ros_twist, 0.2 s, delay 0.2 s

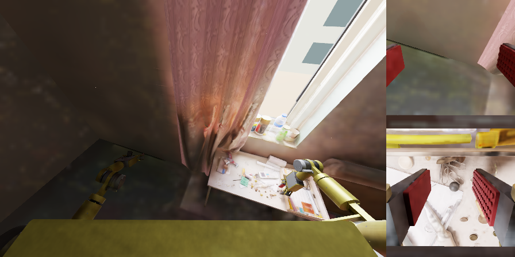R 386 -643 35, 1 0 -100, -96 29 -1, 42. L 575 408 188, 76 -2 -65, 0 -100 2, 83. Base. Camera 58 0 973, 71 0 -70, 0 -100 1

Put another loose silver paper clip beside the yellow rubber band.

right_twist: {linear: {x: -0.004, y: -0.016, z: -0.020}, angular: {x: 0.01, y: 0.00, z: 0.01}}
right_gripper: {position: 0.044}
left_twist: {linear: {x: 0.000, y: 0.000, z: 0.000}, angular: {x: 0.00, y: 0.00, z: 0.00}}
left_gripper: {position: 0.083}
cmd_vel: {linear: {x: 0.000, y: 0.000}, angular: {z: 0.00}}
